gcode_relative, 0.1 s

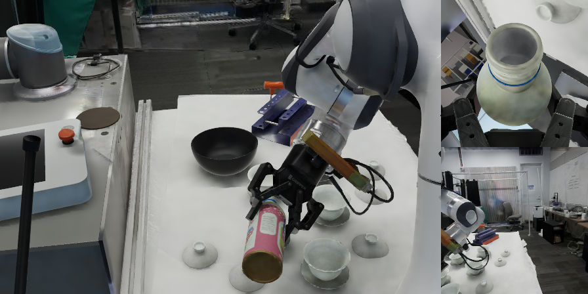R 389 177 133, -70 53 -49, -14 -77 -62, 66. Camera -253 203 732, 83 6 -55, 5 -100 -4

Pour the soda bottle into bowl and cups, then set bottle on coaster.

G91 G1 X-0.2 Y0.0 Z0.4 A-0.1 B-0.2 C0.0 S26.5
